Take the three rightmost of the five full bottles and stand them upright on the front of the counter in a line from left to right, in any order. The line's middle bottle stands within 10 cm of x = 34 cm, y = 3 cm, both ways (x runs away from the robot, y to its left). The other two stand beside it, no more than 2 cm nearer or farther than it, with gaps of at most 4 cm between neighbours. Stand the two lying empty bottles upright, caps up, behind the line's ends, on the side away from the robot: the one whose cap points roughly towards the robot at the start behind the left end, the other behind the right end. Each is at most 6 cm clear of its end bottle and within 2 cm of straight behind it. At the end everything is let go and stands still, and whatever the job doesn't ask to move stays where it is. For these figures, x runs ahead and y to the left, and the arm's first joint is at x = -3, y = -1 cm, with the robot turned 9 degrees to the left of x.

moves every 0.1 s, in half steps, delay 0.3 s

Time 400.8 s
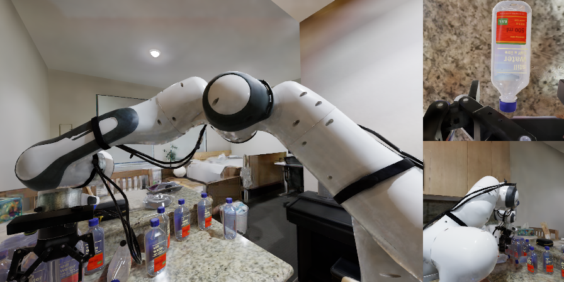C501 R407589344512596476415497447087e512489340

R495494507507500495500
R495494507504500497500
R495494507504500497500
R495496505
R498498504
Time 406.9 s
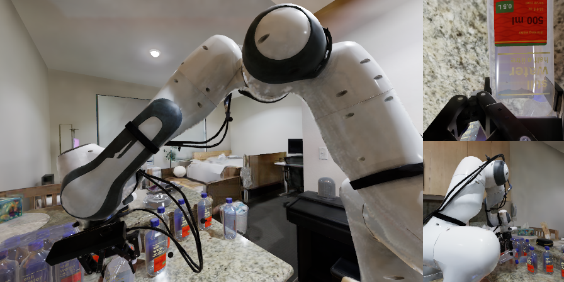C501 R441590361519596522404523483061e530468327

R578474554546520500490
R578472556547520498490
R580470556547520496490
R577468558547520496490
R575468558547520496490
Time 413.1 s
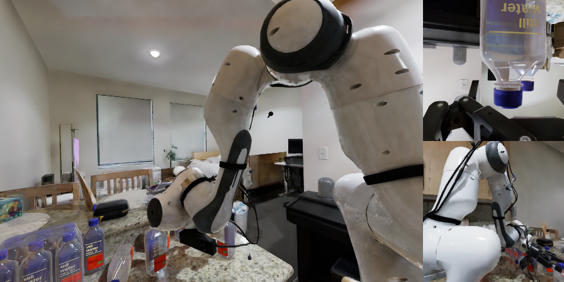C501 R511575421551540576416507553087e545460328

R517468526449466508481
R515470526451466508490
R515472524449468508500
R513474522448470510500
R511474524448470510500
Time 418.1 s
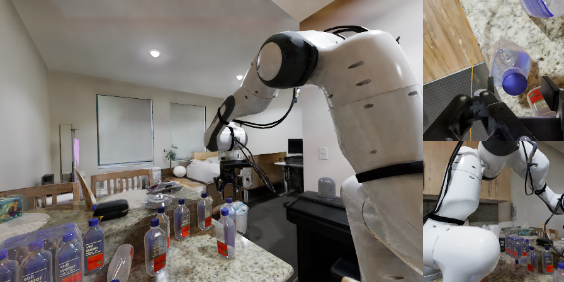C501 R517572445501600498404500472056e550461340

R503520504
R503514504
R501510504
R501510504
R501510504
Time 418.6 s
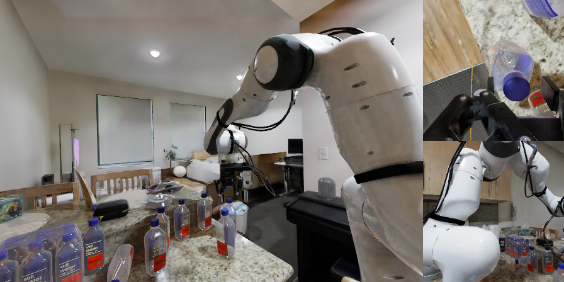C501 R517575445501600498404500472056e549461341

R502510502504498502460
R500508500502498502460
R500504498500500502460
R500500498500500500460
R500498500500500500465
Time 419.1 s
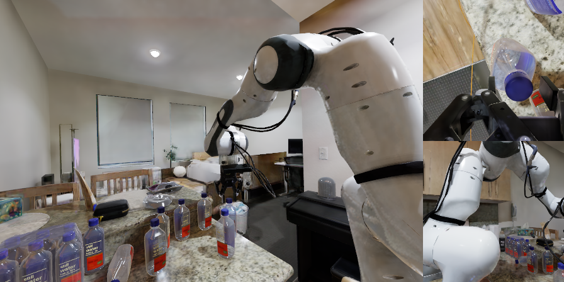C501 R518576445500600500404500472044e549461341

R500498500500500500470
R500498500500500500470
R500478500500500500470
R500456500
R510438487
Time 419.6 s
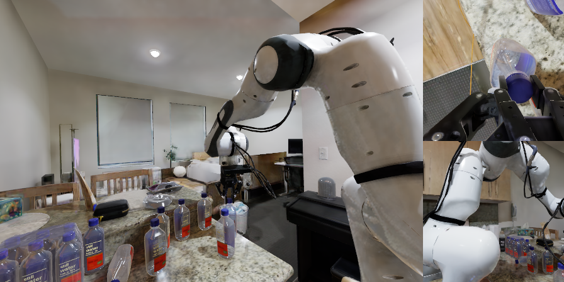C501 R518577445500600500404500472031e551461340

R519420474
R536424452
R549438430
R553458412
R553472400
R545480397
R537482398
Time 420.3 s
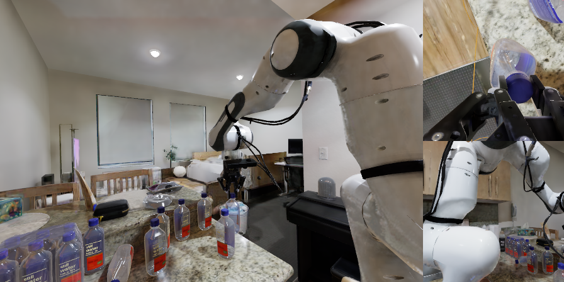C501 R523569441501600501405502470031e562457336

R529480399
R527480401
R523480402503504504490
R520480404
R510480405
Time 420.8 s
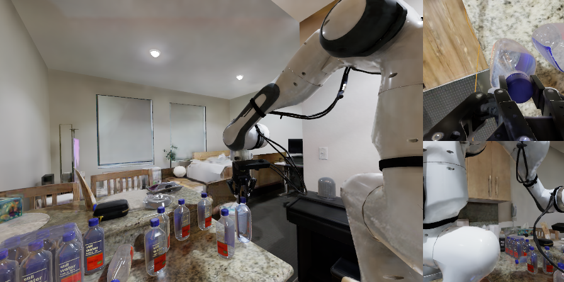C501 R531570424501600499405501470031e583455329

R502480405
R490480408
R483482411e558516453
R489482440502504496490e541512465
R492490451502506496490
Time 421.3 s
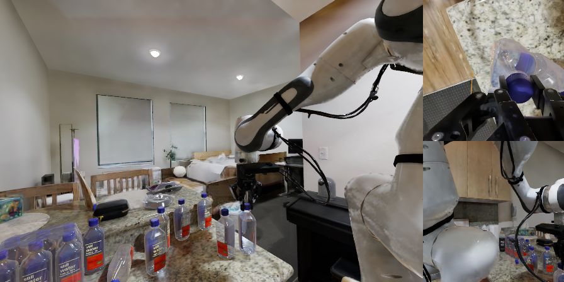C501 R530570407498600499405498470031e598456321

R495498459501506496490
R495502463501506496490
R497498473502506496490
R498502486502506496490
R500506498504506499490
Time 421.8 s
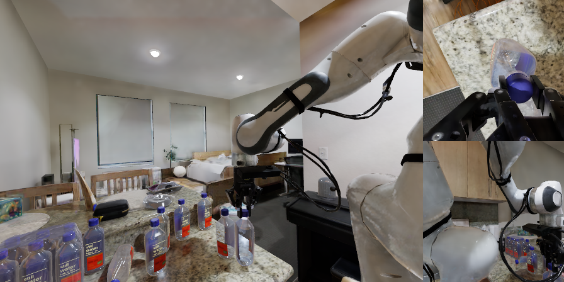C501 R526571395499600499405498469031e603457317

R501508504504506499490
R501510506504506499490
R503512510504506499490
R502510512504506499490
R504508515504506499490
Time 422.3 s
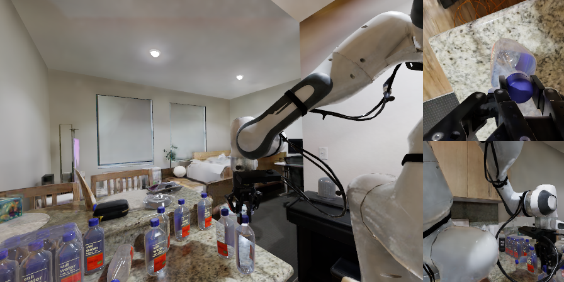C501 R525574392499600498405498470031e603457316

R504506517504506497490
R506506517504506497490
R506504517504504497490
R506502517504504497490
R506502517504504497490
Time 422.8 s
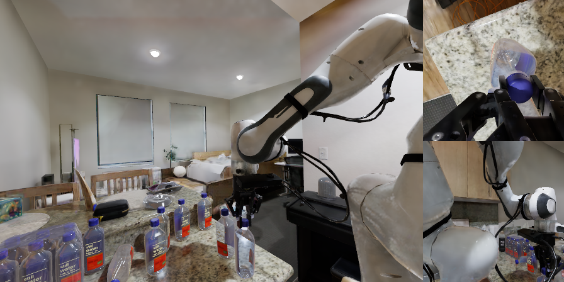C501 R525576391498600498405498470031e602457317

R506502517504504497490
R506502517504504497490
R506502515504504497490
R506502513502504496490
R505502509
R503502504
hold
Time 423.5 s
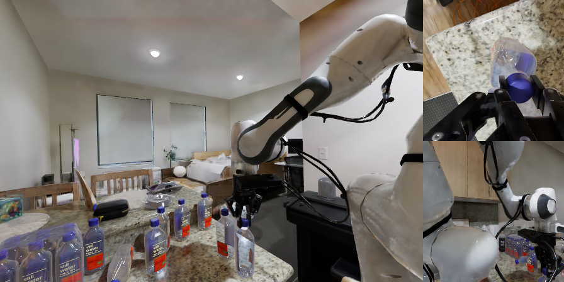C501 R525576393498600500404499471031e602457317

hold
hold
hold
hold
hold
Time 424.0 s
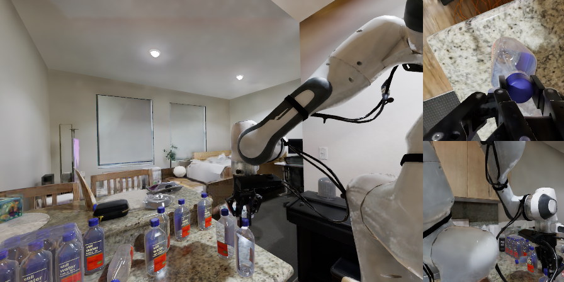C501 R525577393499600501404499472031e602457318

hold
R502502498
R502502496
R502502496498500498525
R502500496498500500525
R502500496498500500525
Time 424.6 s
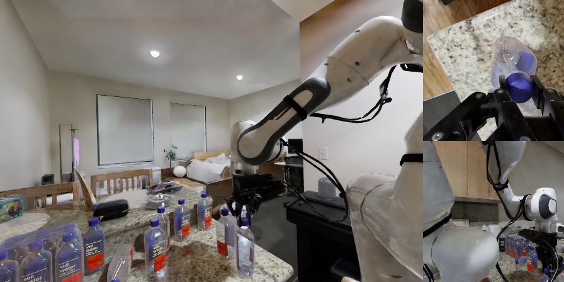C501 R525577394499600501404500471031e601457318

R498498498500500500518
R494472501502500502509
R491450505
R481436524
R471432541
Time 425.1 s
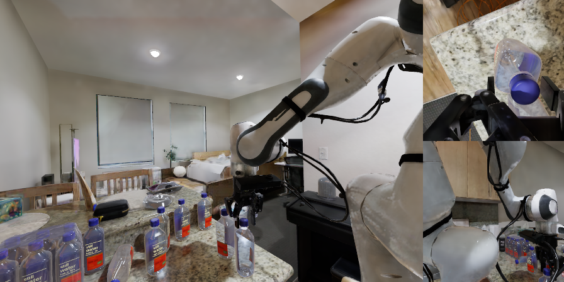C501 R526577393501600500404501472056e601457319

R458446557
R451462566
R446480574
R446490580494498501500
R445494586494496501500
